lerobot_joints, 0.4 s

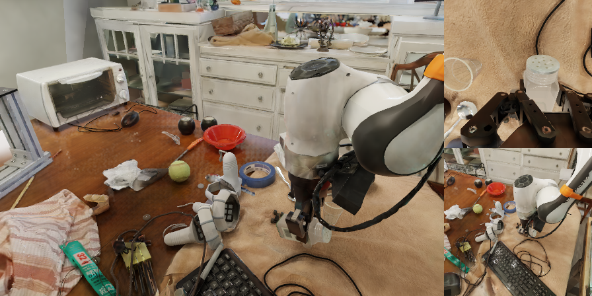R joints -18 13 27 -141 -20 145 33, 447 76 71, -9 -9 -99, 11 99 -10, 44. Camera 371 526 523, 46 -73 -51, -85 -52 -2
{"j1.pos": -18.1, "j2.pos": 13.0, "j3.pos": 27.5, "j4.pos": -141.0, "j5.pos": -20.2, "j6.pos": 145.4, "j7.pos": 33.2, "grip.pos": 50}

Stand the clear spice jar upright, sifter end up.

{"j1.pos": -18.1, "j2.pos": 18.9, "j3.pos": 29.5, "j4.pos": -127.7, "j5.pos": -13.1, "j6.pos": 110.5, "j7.pos": 18.3, "grip.pos": 3}
